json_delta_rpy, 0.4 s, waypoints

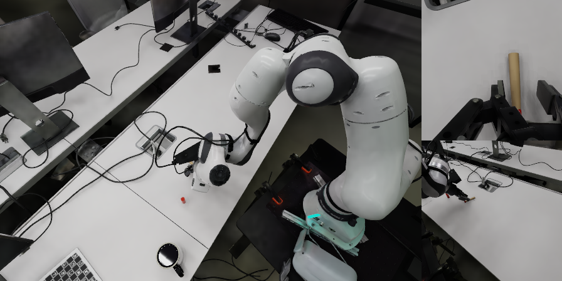R 500 231 33, 58 -10 -81, -15 -99 1, 42. Camera 138 455 929, 39 -35 -85, -67 -74 0

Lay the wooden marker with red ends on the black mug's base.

{"arm": {"position": {"x": 3.8, "y": 2.7, "z": -12.0}, "rotation": {"roll": 0.6, "pitch": 0.7, "yaw": 1.1}, "grip": 0.43}}
